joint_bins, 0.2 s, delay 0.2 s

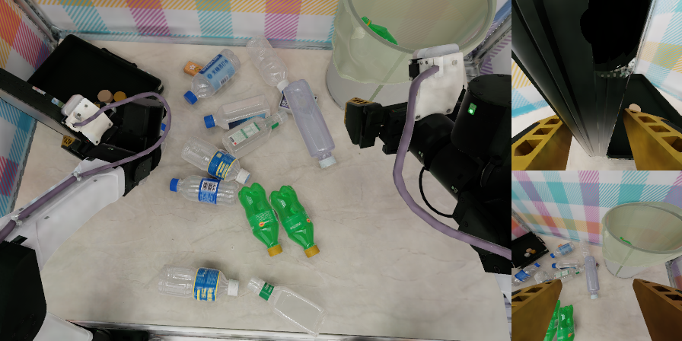R joints 16 80 86 -36 -1 1, 408 -187 332, 82 25 -52, 28 -96 -2, 93. L joints -14 107 66 -11 -73 -51, 425 362 146, 40 88 -24, 91 -42 -3, 59. Camera 157 -6 753, 30 1 -95, 5 -100 0

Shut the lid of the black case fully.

129 128 129 127 129 128 255 128 128 129 128 128 128 149
